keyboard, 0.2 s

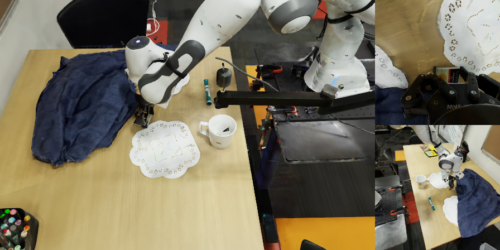R -145 944 789, -1 100 -2, -27 -2 -96, 65. Camera 951, 0 78 63, 100 0 0

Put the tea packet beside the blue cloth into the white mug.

> d7 r23 s2 l3 x40
